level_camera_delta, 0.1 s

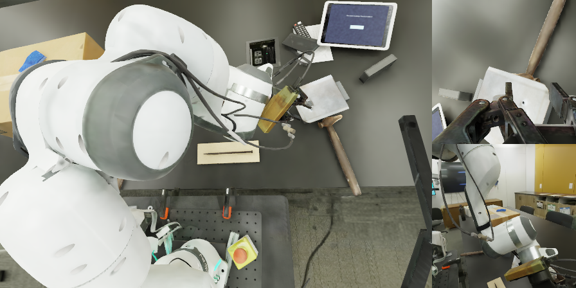R 137 753 319, 74 67 -7, -60 61 -51, 47. Camera 954, -19 94 28, 98 20 0

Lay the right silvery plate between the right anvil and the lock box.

R474517510522494488499
